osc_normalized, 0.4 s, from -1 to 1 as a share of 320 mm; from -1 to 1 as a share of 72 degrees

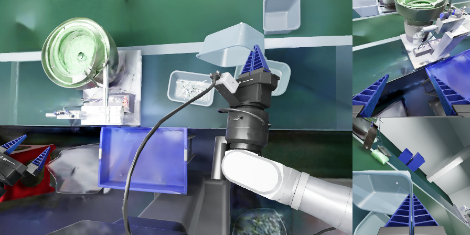R 491 -281 301, 98 -5 -17, 9 -71 69, 5. L 235 419 199, 75 -30 -59, -36 -93 2, 103. Camera 304 -203 853, 4 20 -98, 2 -98 -20

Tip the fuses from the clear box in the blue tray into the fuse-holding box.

[0.127, -0.308, -0.024, 0.129, 0.023, -0.280, 1.00, 0.000, 0.000, 0.000, 0.000, 0.000, 0.000, -1.00]
